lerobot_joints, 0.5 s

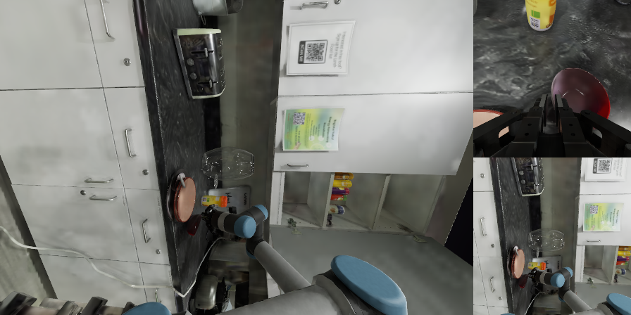R joints -219 -70 103 18 -257 187, 474 -280 101, 33 -56 -76, -79 -61 10, 10. Camera 184 462 326, 69 -72 -9, 7 -5 100
{"j1.pos": -218.7, "j2.pos": -70.1, "j3.pos": 103.1, "j4.pos": 18.4, "j5.pos": -256.9, "j6.pos": 186.7, "grip.pos": 12}

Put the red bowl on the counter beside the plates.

{"j1.pos": -220.0, "j2.pos": -66.5, "j3.pos": 101.9, "j4.pos": 15.8, "j5.pos": -257.7, "j6.pos": 185.7, "grip.pos": 43}
